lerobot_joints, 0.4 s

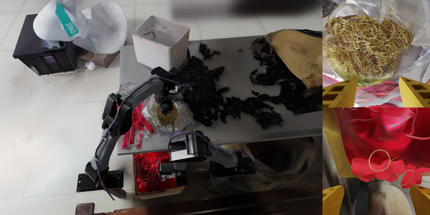R joints 85 137 41 4 4 -10, 33 -77 -185, 6 -5 -100, 99 9 6, 83. L joints -46 131 122 -80 2 23, 306 -16 100, -2 -2 -100, -94 -35 3, 52. Camera -186 32 915, 52 -4 -85, -9 -100 -1
{"right_j1.pos": 84.7, "right_j2.pos": 137.2, "right_j3.pos": 40.9, "right_j4.pos": 3.8, "right_j5.pos": 4.0, "right_j6.pos": -10.3, "right_grip.pos": 89, "left_j1.pos": -46.2, "left_j2.pos": 131.3, "left_j3.pos": 121.6, "left_j4.pos": -80.1, "left_j5.pos": 1.9, "left_j6.pos": 23.3, "left_grip.pos": 56}

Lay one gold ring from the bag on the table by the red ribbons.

{"right_j1.pos": 84.5, "right_j2.pos": 140.2, "right_j3.pos": 42.4, "right_j4.pos": 7.6, "right_j5.pos": 4.1, "right_j6.pos": -10.6, "right_grip.pos": 89, "left_j1.pos": -46.1, "left_j2.pos": 131.1, "left_j3.pos": 116.1, "left_j4.pos": -75.2, "left_j5.pos": 0.2, "left_j6.pos": 23.4, "left_grip.pos": 55}
